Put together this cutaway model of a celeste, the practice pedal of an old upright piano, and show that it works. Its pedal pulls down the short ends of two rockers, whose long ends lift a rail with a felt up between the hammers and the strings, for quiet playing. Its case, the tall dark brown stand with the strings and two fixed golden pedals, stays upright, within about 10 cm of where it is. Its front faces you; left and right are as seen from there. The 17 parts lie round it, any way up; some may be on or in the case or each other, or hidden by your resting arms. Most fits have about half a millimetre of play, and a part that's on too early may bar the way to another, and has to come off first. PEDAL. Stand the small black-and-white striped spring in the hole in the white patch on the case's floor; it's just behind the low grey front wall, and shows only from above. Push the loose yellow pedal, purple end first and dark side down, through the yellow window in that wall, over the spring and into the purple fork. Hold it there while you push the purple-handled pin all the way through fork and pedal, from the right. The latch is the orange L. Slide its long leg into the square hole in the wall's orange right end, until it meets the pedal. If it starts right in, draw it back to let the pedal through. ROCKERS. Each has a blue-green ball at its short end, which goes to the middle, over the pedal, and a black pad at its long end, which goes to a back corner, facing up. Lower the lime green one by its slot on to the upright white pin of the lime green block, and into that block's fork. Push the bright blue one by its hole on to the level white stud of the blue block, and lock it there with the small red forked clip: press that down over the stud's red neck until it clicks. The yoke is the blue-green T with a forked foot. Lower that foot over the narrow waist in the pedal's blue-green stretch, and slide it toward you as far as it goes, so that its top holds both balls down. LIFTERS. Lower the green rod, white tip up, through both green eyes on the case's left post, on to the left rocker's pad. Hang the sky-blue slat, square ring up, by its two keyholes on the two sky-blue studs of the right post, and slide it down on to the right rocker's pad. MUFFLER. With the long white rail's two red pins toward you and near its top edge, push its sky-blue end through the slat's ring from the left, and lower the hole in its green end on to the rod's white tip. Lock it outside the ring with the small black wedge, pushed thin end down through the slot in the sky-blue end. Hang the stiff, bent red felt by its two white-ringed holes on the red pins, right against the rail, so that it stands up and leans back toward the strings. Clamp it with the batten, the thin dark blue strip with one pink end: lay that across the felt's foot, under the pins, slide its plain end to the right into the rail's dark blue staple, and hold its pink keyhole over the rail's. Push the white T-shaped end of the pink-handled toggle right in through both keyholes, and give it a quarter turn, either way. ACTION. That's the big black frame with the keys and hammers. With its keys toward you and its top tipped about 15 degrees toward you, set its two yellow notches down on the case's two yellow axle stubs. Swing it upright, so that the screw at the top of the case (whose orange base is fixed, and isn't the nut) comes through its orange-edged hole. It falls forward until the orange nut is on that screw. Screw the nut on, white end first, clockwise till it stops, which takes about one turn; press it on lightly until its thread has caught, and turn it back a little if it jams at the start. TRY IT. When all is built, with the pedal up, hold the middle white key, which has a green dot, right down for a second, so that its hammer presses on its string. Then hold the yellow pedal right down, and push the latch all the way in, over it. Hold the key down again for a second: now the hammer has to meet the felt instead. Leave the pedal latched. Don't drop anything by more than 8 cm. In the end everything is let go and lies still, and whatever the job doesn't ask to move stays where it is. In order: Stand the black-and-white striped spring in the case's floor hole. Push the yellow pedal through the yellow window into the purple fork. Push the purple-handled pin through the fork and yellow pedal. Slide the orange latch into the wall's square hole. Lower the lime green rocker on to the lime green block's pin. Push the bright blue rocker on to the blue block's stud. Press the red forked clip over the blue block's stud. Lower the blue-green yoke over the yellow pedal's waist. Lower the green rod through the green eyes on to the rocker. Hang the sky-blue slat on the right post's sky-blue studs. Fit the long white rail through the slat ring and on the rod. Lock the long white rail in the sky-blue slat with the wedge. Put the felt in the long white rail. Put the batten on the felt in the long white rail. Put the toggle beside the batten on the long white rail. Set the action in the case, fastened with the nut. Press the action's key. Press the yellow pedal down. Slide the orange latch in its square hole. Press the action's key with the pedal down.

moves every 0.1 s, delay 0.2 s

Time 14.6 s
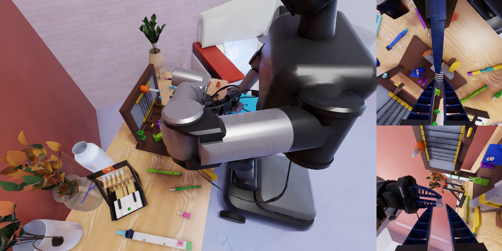C556 R505662368416477451471595506028e599629431 L498662365493598518545519413014e500575289

R495499498
R495499498
R495498498
R495498499
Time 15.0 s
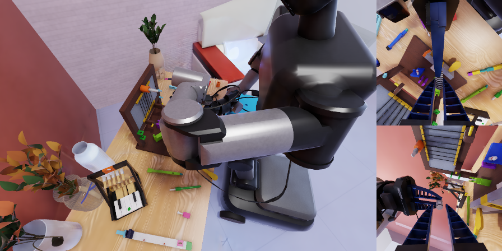C556 R504662367416477451471595506028e599630431 L498662365493598518545519413014e500575289

R497498500
R498499500
hold
hold
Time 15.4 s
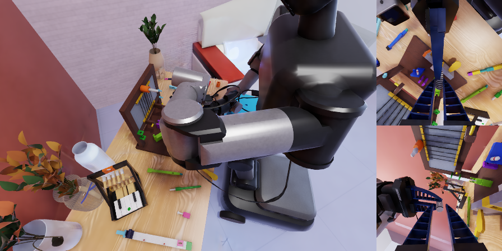C556 R502661366416477451471595506028e598630431 L498662365493598518545519413014e500575289

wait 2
R499500501500501500472
R500500501500501500472
R501500500500500500485
R501500500500500500485
R501500500500500500485
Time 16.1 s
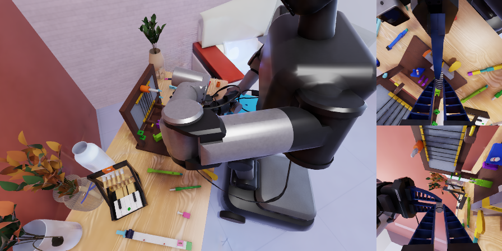C556 R502661367416477452471595506015e598630430 L498662365493598518545519413014e500575289

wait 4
L499500500500500500514
L499500500500500500510
L499500500500500500508
hold
hold
hold
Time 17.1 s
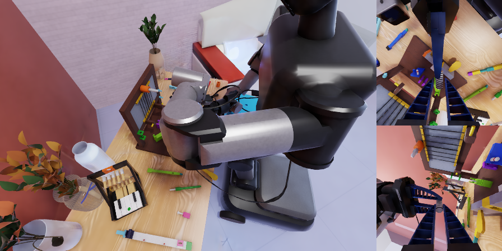C556 R502661367416477452471595506015e598630430 L498662365493598518545519413024e500574289

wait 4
L501489499e500493498
L502467495e500479492
L502460495e501475490
L500476499e501486495
L501493500
hold
